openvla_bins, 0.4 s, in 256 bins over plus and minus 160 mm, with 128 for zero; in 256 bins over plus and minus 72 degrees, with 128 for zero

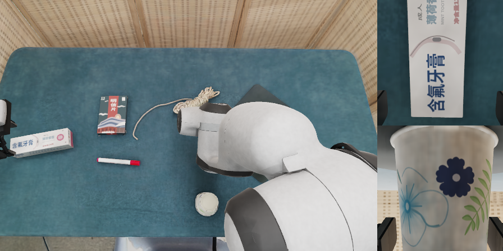R 279 -6 846, 93 2 36, -12 -93 35, 70. L -540 43 787, 0 36 93, 20 91 -35, 85. Camera 857, 0 -36 -93

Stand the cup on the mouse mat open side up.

135 129 132 128 131 127 207 128 128 128 128 128 128 254
